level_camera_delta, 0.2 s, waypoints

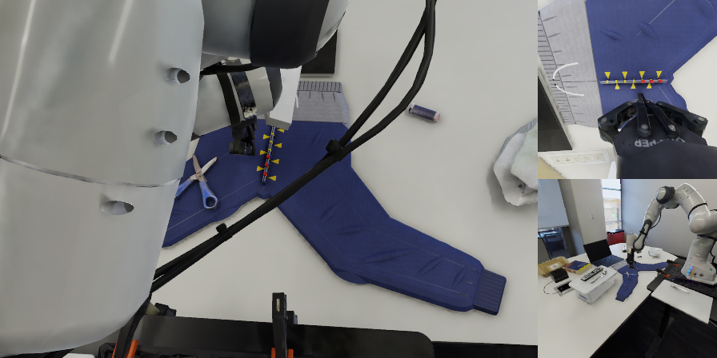R -142 808 566, -1 100 -2, -17 -2 -98, 1. Camera 850, -11 85 52, 99 13 0

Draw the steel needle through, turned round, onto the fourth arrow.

R505509510502497499499
